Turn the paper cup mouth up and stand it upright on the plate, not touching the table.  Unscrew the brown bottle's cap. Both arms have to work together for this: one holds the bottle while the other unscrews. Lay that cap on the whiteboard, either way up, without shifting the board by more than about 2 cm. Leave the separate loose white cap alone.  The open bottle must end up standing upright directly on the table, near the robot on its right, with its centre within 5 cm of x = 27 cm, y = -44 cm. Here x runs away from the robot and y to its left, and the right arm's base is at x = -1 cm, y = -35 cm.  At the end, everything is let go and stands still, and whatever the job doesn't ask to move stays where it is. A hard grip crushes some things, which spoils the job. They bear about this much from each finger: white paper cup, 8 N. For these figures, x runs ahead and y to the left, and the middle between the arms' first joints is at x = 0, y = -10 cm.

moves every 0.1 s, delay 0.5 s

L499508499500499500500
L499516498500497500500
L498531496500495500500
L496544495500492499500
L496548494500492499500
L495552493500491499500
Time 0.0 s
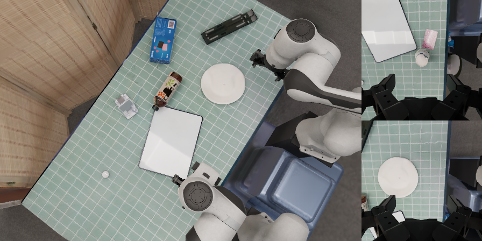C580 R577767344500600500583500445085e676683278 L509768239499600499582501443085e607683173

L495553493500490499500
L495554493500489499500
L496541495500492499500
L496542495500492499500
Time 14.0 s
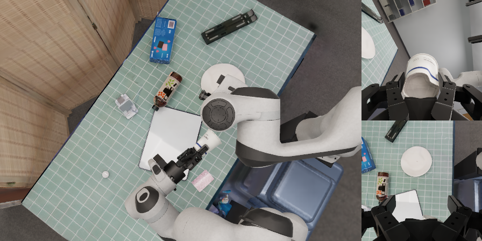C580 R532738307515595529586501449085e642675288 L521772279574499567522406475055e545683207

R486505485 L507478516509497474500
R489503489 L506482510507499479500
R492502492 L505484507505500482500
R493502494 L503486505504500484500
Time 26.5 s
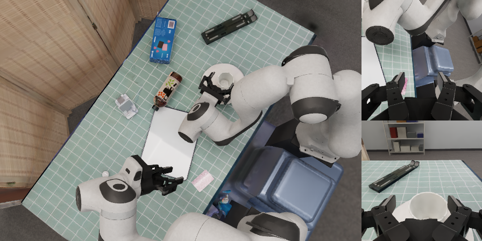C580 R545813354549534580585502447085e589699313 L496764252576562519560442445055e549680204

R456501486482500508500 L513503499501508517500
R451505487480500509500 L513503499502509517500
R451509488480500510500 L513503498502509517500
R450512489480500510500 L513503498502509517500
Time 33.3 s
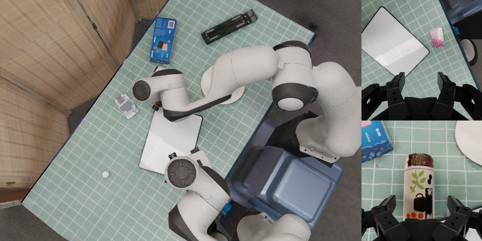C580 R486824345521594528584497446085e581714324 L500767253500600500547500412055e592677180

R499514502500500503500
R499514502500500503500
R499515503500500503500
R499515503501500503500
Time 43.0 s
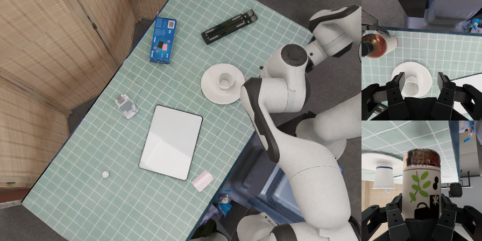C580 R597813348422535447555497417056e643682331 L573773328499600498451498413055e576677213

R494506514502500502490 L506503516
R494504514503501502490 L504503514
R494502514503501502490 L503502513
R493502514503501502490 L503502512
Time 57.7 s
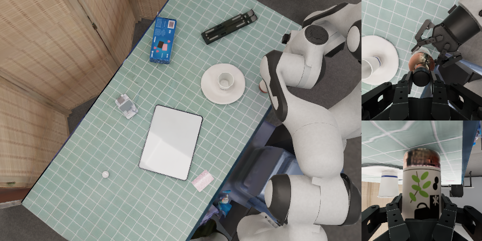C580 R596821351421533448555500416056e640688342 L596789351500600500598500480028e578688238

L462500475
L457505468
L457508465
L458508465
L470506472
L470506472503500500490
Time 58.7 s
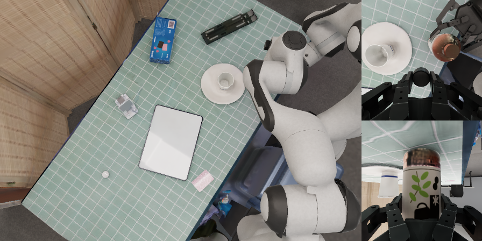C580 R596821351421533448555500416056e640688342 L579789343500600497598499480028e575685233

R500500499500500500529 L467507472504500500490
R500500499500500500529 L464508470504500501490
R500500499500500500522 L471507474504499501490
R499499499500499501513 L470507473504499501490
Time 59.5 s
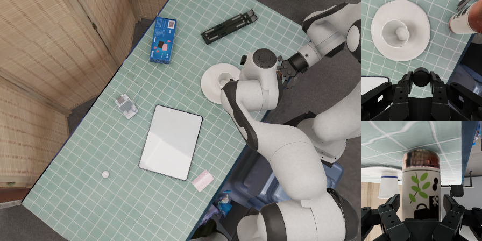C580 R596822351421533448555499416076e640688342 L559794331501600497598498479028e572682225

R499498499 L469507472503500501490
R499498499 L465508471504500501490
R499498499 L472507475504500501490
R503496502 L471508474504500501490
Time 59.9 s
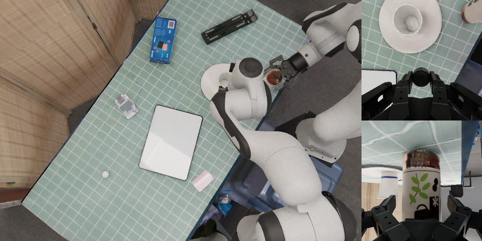C580 R596822351421533448555500417085e639688342 L548797324501600497598498480028e570681222

R507495504 L470508473504500501490
R511493507 L466509471504500501490
R510494508 L473507475504499501490
R514491511 L471507474503499501490
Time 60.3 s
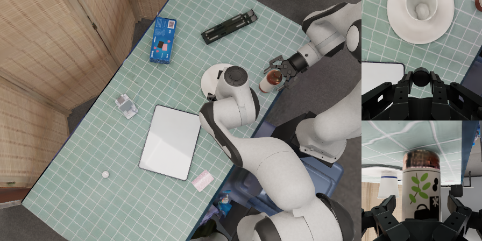C580 R596822351421533448555500417085e639688342 L539799319501600496598498479028e568680220

R518489513 L470507474503500501490
R522486515 L467509472503500501490
R518488513 L474507477504500502490
R518486514 L472509476504500502490
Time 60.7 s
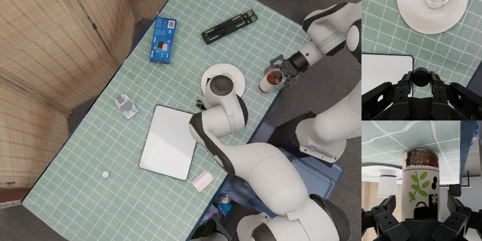C580 R597821352422532447557500417085e640688342 L528802312502600497598498479028e566680219

R518485514 L471511475504500502490
R520483515 L467512473503500501490
R516485513499502498500 L474510478503500501490
R517484513499503498500 L473516479503499501490
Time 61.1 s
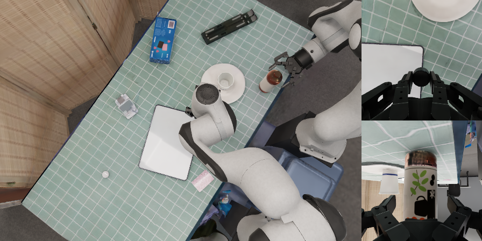C580 R602819354422532446557501418085e641688342 L519803307502600497598498479028e565680218

R517484513499502499500 L473522480503500501490
R518483513 L471527479
R517484513 L474537481
R514485511499502498500 L479544485
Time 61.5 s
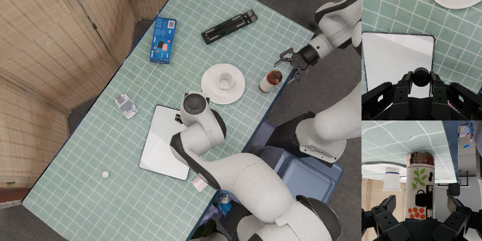C580 R608817358422532446557501418085e644688342 L508806299502600497598498479028e562680217

R511487509499502498500 L486545489
R506489506 L493546493
R503491504 L497543496
R501492502 L499537498502500502490
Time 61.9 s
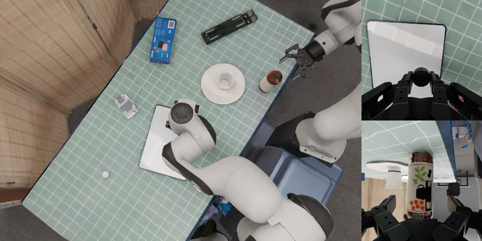C580 R613814361422532447557502418085e645688342 L500811294502600498598498479028e559681219

R501492501 L500529499502499502490
R501492501 L500523500502499502490
R501493501 L501519501503500502490
R501493501 L501516502503500502490
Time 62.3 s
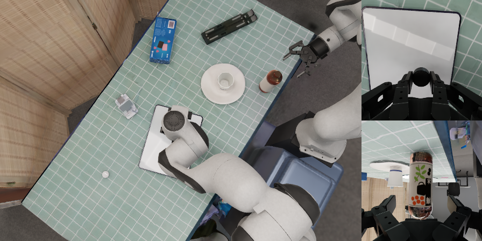C580 R615813363422532447557501418085e646688342 L496823291502600498598497479028e554685225

R501495500 L501515502503500502490
R500497499 L501512501503500502490
R499499498 L500512501503500502490
R499501497 L500511501503499501490
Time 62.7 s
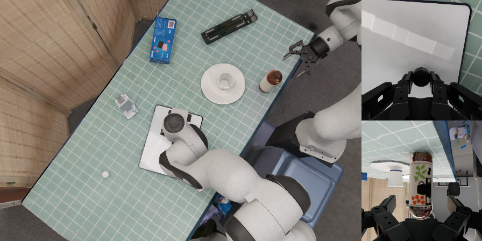C580 R615812364422532447556500417085e647687341 L496831291502600497598497479028e551688229

R499501497 L501512501503499501490
R499502498 L501510501
L500508502503500502490
L500505502503500502490
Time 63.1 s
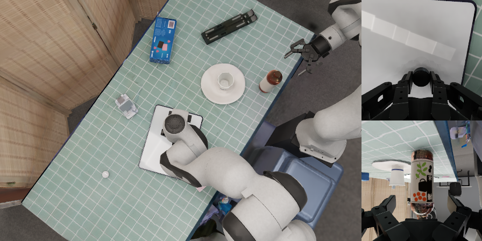C580 R616810364421533448555500417085e647687340 L496834291502600497598498479028e550690231

L499503502
L499503502
L499502501
L501503500
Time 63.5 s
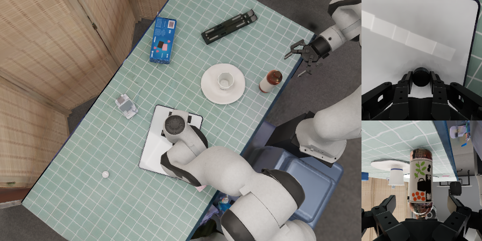C580 R615810363421532447555499417085e647686340 L496836291502600497598498480028e549691232

L502502498
L502502497
L503502497
L503502497
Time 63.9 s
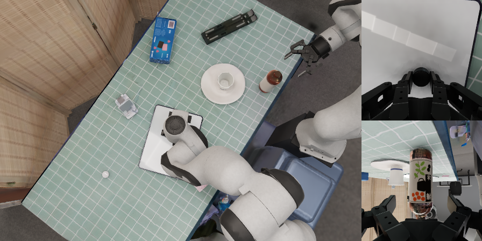C580 R615811363421532447555499417085e647686340 L496837292501600499598499480028e549691232

L503502497
L503502497500500500532
L503502497500500500532
L503502497500500500532
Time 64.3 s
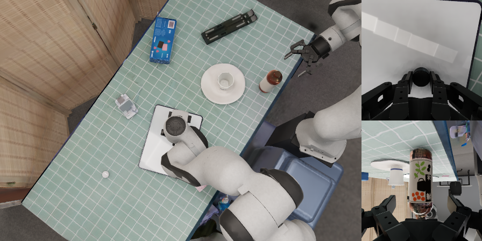C580 R615811363421532447555499417085e647686340 L495837292500600500598500480028e548691232

L502501497500500500524
L501500498500500500515
L500499499500500500506
hold
hold
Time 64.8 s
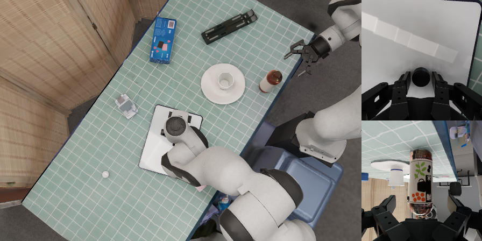C580 R615811363421533447555500417085e647686340 L496837292500600500598500480045e548691232

hold
hold
hold
hold
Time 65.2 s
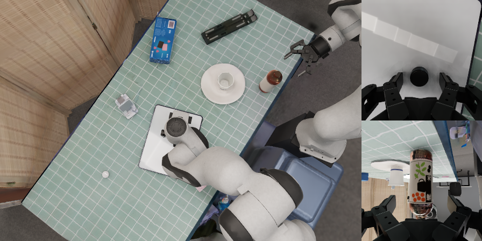C580 R615811363421533447556500417085e647686340 L496838291500600500598500480060e549691232

hold
L500492500
L500486500
L501471500
L502458498
L503449496
L504444493
L504449491497500499500
L504456489496500499500
L504468488496499499500
L504477489496499499500
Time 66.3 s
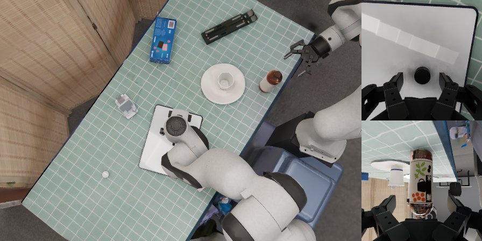C580 R615811364421533448555500417085e647686340 L495831293499600502598501480060e550689229

L503487489496499500500
L503494490496499500500
L503498490496499500500
L503499490496498500500
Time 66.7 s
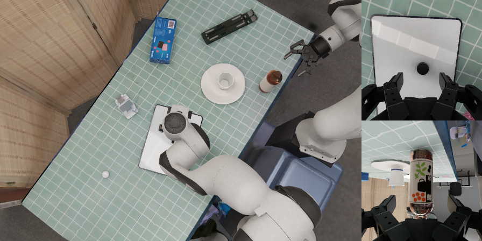C580 R615811364421533448555500417085e647686340 L495815294500600503598501479060e556683221

L502499491496498500500
L502498491496498500500
L502497493497499500500
L502497496
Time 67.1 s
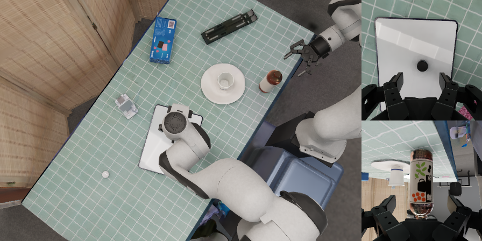C580 R615811364421533448555500417085e647686340 L496813293500600503598501478060e557682219

L502498498
L502499500
hold
hold
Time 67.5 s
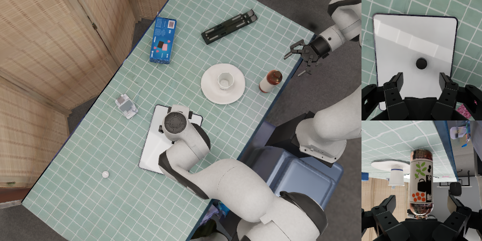C580 R615811364421533448555500417085e647686340 L496813292500600501598500479060e557681219

hold
hold
hold
hold
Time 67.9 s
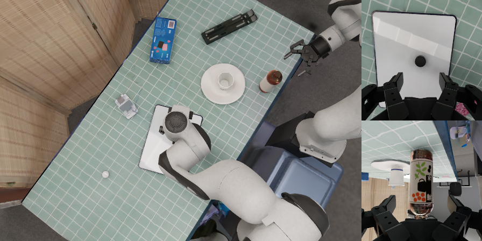C580 R615811364421533448555500417085e647686340 L496812291500600500598500479060e558681218

hold
hold
hold
hold
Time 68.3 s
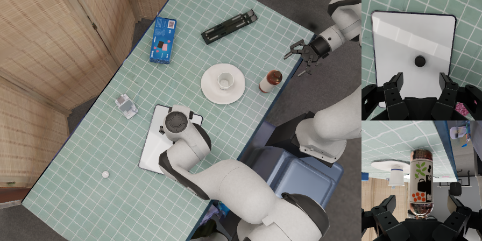C580 R615811364421533448555500417085e647686340 L496812291500600500598500479060e558681218

hold
hold
hold
hold
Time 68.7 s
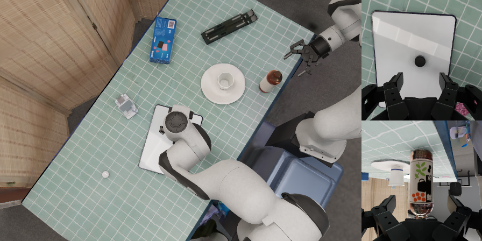C580 R615811364421533448555500417085e647686340 L496812291500600500598500479060e558681218

hold
hold
hold
hold
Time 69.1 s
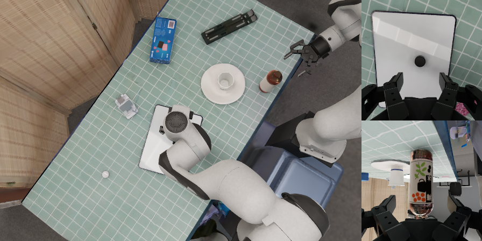C580 R615811364421533448555500417085e647687340 L496812291500600500598500479060e558681218

done
